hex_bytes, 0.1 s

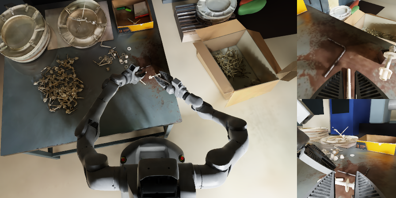R 62 1297 648, -69 22 69, 71 0 71, 41. L -48 1339 689, 46 71 54, 76 0 -65, 24. Camera 1389, 0 94 34, 100 0 0

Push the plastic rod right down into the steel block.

7C28087F78047F1804A44800800800800800800CC9
